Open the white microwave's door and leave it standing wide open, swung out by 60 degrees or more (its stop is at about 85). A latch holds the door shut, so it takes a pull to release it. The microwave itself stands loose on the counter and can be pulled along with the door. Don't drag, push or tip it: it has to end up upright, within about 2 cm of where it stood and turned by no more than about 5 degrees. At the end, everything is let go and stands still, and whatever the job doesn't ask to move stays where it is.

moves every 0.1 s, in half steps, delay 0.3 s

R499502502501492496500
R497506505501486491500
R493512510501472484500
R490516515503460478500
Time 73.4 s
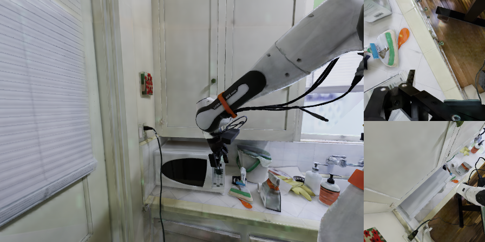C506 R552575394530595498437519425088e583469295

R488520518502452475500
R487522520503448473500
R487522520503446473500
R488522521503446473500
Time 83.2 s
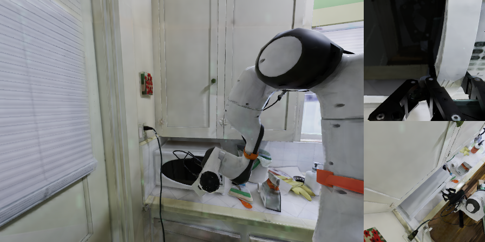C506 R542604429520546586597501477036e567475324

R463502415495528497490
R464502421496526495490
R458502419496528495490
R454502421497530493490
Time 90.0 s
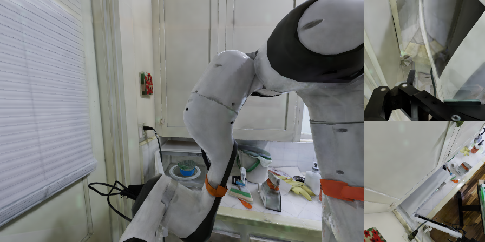C506 R473604376492547588600500509088e549477314

hold
R517490485
R530482470
R534466446
R534450431
R530440426
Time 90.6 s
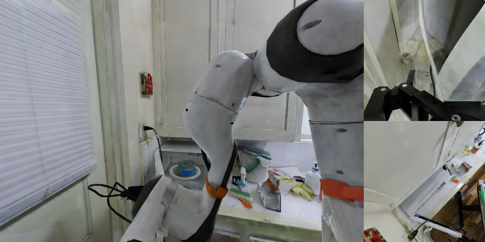C506 R474605375492548588600499509088e550477313

R526442440505496503500
R525446452506498502500
R524454463
R520462470
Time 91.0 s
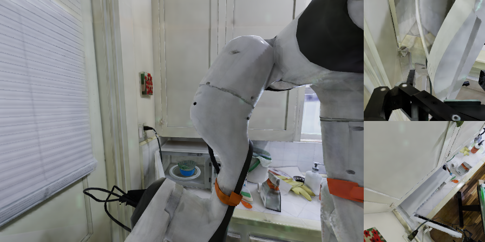C506 R477601365493549587600499509088e554475308

R515466474
R513470480
R511472483
R510474485
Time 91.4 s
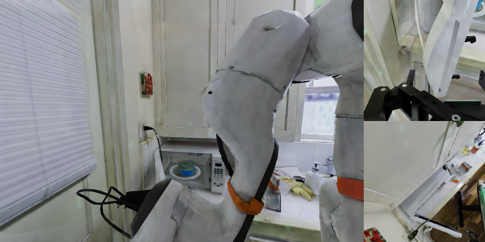C506 R480597358492548587600499509088e559472302

R509474487
R509474487
R508476491
R506478494
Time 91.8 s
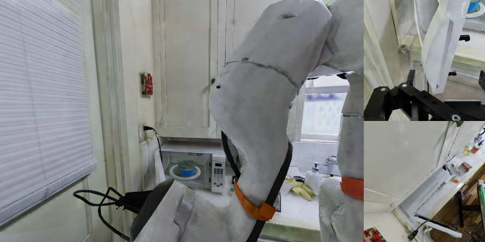C506 R481595355492548587600499509088e561471299

R506482499
R504484501
R504484501
R503484502
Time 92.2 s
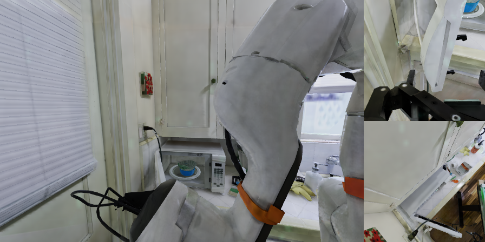C506 R481594353492548587600499509088e563471298

R503486502
R502490501
R503494499
hold
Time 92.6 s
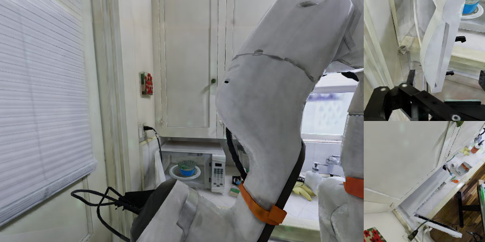C506 R481593354492547588600499509088e564471297

hold
hold
hold
hold
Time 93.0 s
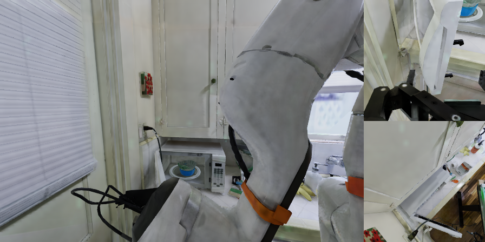C506 R482591354492546588600500509088e565471296

hold
hold
hold
hold
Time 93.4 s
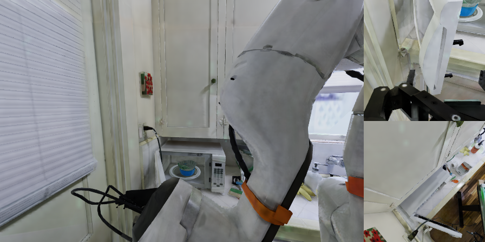C506 R482591354492546588600500509088e565471296

hold
hold
hold
hold
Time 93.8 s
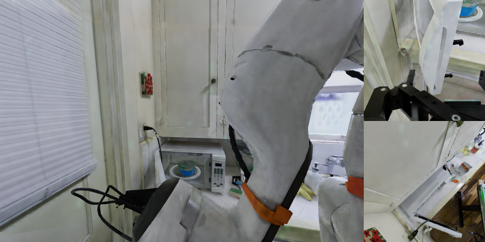C506 R482591354492546588600500509088e565471296

hold
hold
hold
hold
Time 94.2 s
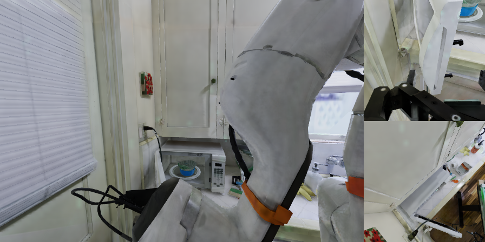C506 R482591354492546588600500509088e565471296

done
